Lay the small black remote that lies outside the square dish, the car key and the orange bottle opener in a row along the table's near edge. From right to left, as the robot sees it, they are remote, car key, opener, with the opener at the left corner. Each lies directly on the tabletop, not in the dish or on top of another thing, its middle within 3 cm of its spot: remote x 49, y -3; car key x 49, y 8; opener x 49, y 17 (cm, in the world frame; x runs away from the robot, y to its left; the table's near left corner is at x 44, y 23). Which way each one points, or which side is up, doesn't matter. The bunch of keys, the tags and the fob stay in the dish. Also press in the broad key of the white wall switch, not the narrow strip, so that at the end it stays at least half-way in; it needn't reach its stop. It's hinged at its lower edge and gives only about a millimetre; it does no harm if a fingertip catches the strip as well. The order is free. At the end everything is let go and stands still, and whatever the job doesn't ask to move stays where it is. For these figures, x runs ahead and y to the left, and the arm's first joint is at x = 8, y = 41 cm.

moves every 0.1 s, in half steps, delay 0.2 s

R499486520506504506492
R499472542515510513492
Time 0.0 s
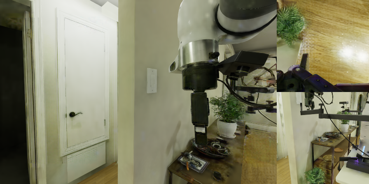C503 R536534316503599489452492413088e643450275

R499452572525516520481
R506434592534524526488
R515422599538526529477
R521420601538528531488
R523422599538528531477
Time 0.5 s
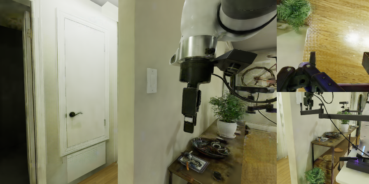C503 R533526328490600502445497416068e646450273

R523426599538530529489
R521428599538530529477
R519430597538528529488
R519430597540528529477
R519430597540528529488
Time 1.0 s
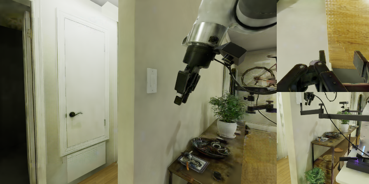C503 R533513346475593525434502425039e652450268

R515430595538528529467
R513430595538528531478
R506438592536526530479
R502446586534526528495
R501460568527522520500
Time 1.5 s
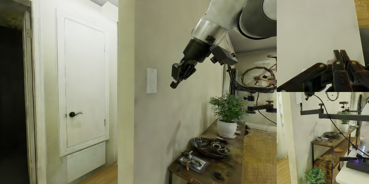C503 R532499368463576554421504439000e652451264

R492470563523518518500
R484478559519516517500
R482482555517514517500
R482484551515512515500
R483484543513510511500
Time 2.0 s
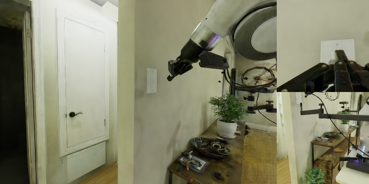C503 R532494379461563568415503448000e648451263

R483482537511508509500
R482482533509508509500
R482482529509506509500
R484484529509506507500
R484484529509506507500
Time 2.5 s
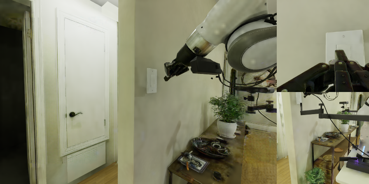C503 R529493385461555574412502453000e643451265

R484484529509506507500
R484484525507506508500
R487486521504504506500
R491486517502502506500
R493486513
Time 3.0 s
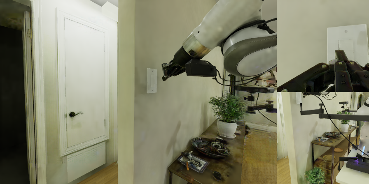C503 R528493388462552577411501455000e640451266

R493486513
R495486510
R495490510
R494494506
R496498504
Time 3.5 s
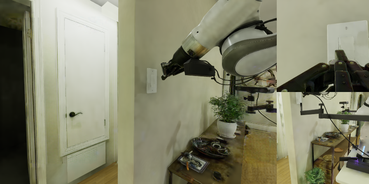C503 R527491389462551577410500456000e639451267

hold
hold
hold
hold
R492500505
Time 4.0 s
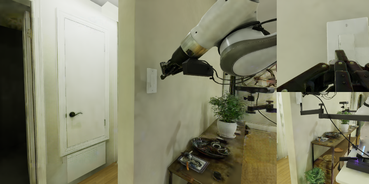C503 R527491390461550577410499456000e639451268

R483500513
R473502520
R470504526
R470508530
R472510532
R476510530
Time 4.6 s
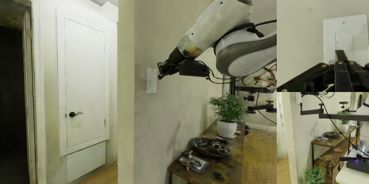C503 R523491391461550577411499455000e637451271

R478508528
R482508523
R483506521
R485506517
R482508523
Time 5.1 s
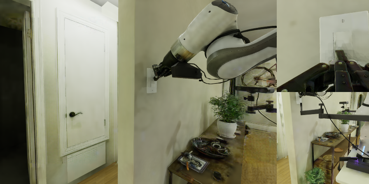C503 R519492396460550577411499455000e635451278

R482508523
R481508521
R498500504
R515492487
R530484472498498500533
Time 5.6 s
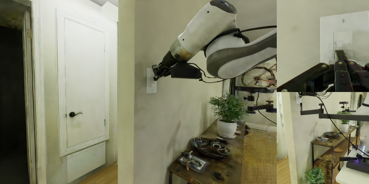C503 R519492396462549578410500456000e635451277

R543480461498498498533
R553480450500498496532
R552484446500498496519
R549492450500500496505
R547498455500500496533
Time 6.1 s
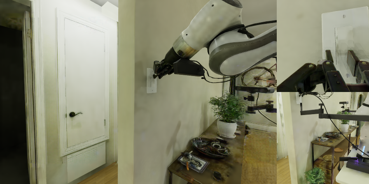C503 R522489394461549578410498456030e636451274

R543502461500500496533
R542504465500498494532
R540502467498498496519
R540502467498498496506
R538500467
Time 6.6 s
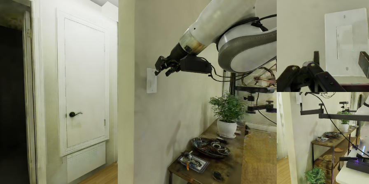C503 R526487390461549578410499456062e639451268

R536502467
R532504472
R528506476
R525508478
R523508480
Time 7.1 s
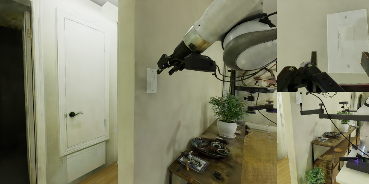C503 R528486388461549578410499456065e641451264

R521506483
R515502487
R507500491
hold
hold
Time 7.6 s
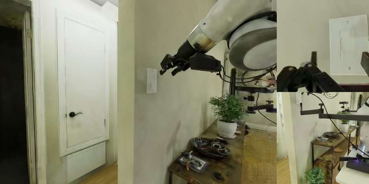C503 R531487385462550578410500456065e643451262

R496502504
R494502504
R494502504
R494500504
R494500504
R494500504
R494500504
R494500504
R496500504
R496500504
R496498504
R496496502
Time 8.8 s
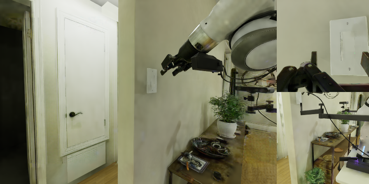C503 R531488385462550577410500456065e643451261

R496494502
R496496502
hold
hold
hold
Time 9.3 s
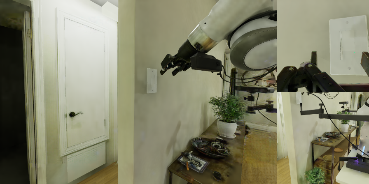C503 R531487385461550577410500456065e643451262

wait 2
R504506504498502500500e500500502
R513522521490506503500e499498516
R527552544478510506500e497496536
R547588571464518506500e494494563
R563632592452522507500e490494587
R573676599440528506500e486496609
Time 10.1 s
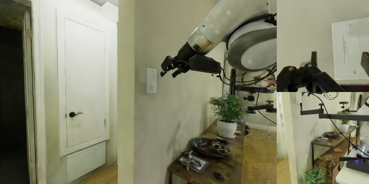C503 R533491388462554575409495458065e642451265

R579716597432532507500e475502626
R586750588426536503500e463512635
R597774573424540501500e450522640
R565696544446528500500e457520599
R572702529448530498500e449528596
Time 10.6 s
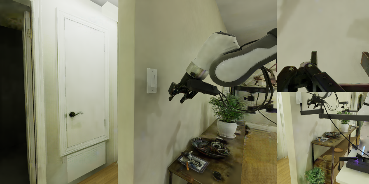C503 R553533409474582551403477488065e638451286

R591716512442536496500e440538592
R622746498435542494500e429548597
R594680499455530493500e443540572
R602676495459532491500e433548571
R609670484459538491500e424556563
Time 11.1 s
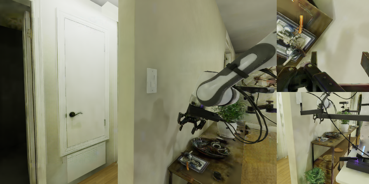C503 R570571413483595525404478515065e629457303

R633672479459542489500e416566560
R647662484467542486500e410574556
R644636490475540484500e409576546
R630604497483536485500e414574534
R608572502489530487500e421566522
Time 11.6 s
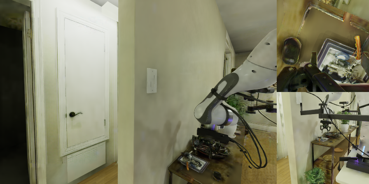C503 R598608410492600503412492546065e614469316

R589544508495524488500e435556511
R565524508497518492500e448542504
R542508503498512494500e464526499
R520498499498508496500e480514495
R508494495
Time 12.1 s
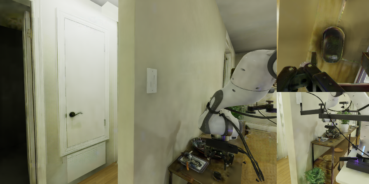C503 R615619412499600501419499559065e604479321

R501492492
R501490492
R501492490
R501492490
R501492492
